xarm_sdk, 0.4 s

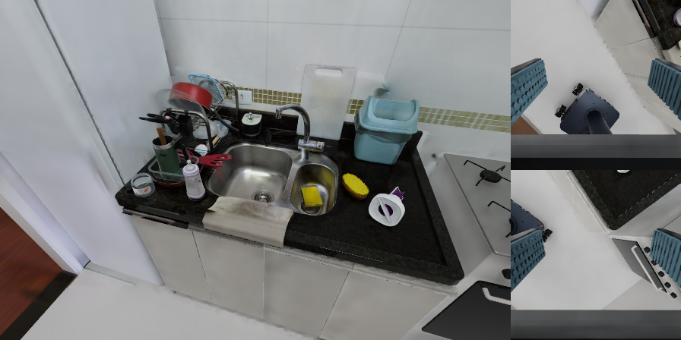R 349 -499 426, 30 1 -96, 61 -77 18, 84. L 355 495 425, 31 0 -95, 62 -76 20, 84. Base. Head 0 39. Camera 106 -1 721, 77 1 -63, 0 -100 -1
right.set_servo_cartesian([349.1, -499.4, 426.2, 169.2, -13.5, 40.9])
right.set_gripper_position(850)
left.set_servo_cartesian([355.0, 494.8, 425.3, 168.1, -13.4, 41.8])
left.set_gripper_position(850)
base.move(0.0, 0.0, 0.0)
head.move(0.0, 39.2)

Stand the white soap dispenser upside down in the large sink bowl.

right.set_servo_cartesian([349.0, -499.3, 426.2, 169.2, -13.5, 40.9])
left.set_servo_cartesian([355.0, 494.9, 425.2, 168.1, -13.4, 41.9])
base.move(17.4, -11.8, 2.0)
